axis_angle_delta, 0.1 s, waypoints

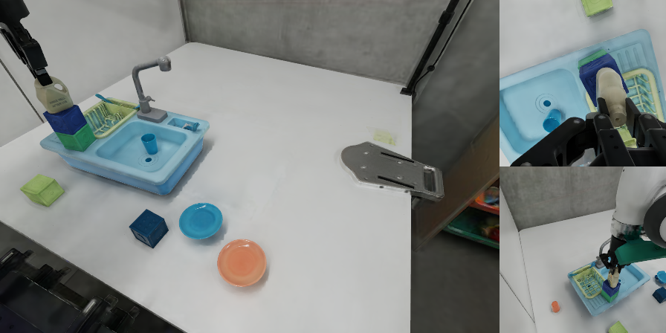R 494 267 286, -1 1 -100, 28 96 0, 22. Camera 205 -344 543, 64 27 -72, 40 -91 2

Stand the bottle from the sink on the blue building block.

position: -0.2 -0.1 0.3; rotation: -0.75 -0.46 -0.47 0.5; gripper: 0.0
